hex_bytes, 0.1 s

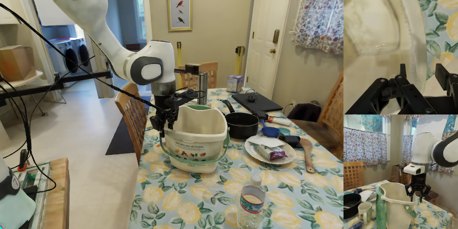R -41 405 664, 0 100 0, -66 0 -75, 44. Camera 598, -2 44 90, 100 5 0

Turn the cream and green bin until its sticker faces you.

800800800800800800792
